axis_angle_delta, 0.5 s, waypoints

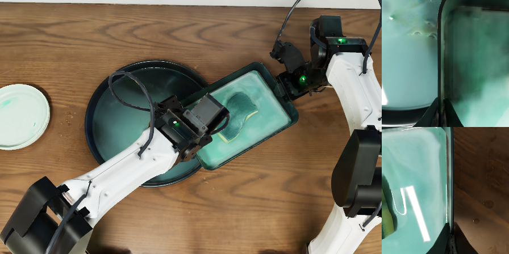R 422 -202 114, 14 32 -94, 52 -83 -20, 3. L 295 23 109, 35 -3 -94, 49 -85 21, 3. Camera 29 16 901, 35 0 -94, 2 -100 1

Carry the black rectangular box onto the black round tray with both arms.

right position: 2.0 17.2 -2.9; rotation: -0.42 0.76 -0.50 3.1; gripper: 0.0
left position: 1.9 17.5 -2.1; rotation: -0.22 0.80 -0.55 2.9; gripper: 0.0
